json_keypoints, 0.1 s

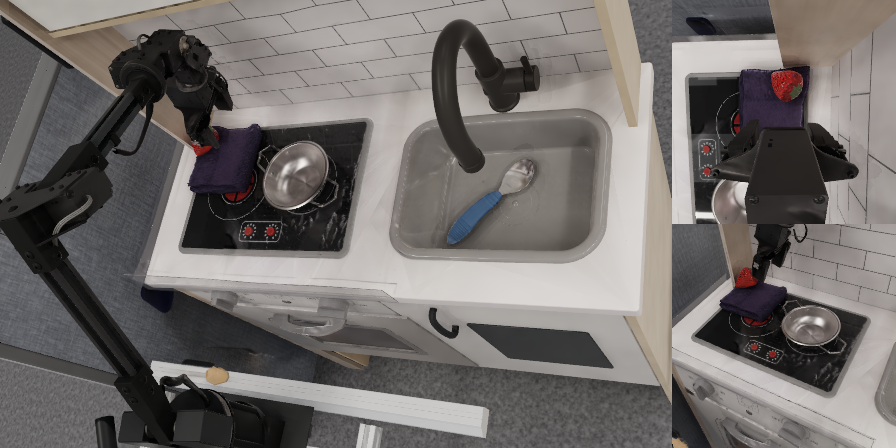R 394 126 145, -5 31 -95, 100 1 -5, 55. Camera 11 -500 764, 31 52 -80, 21 -86 -47
{"arm": {"points": [400.3, 88.9, 258.9, 356.5, 125.1, 146.7, 431.6, 126.0, 142.8]}}

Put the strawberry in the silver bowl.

{"arm": {"points": [400.4, 106.1, 254.9, 356.2, 142.5, 142.9, 431.6, 146.5, 140.0]}}
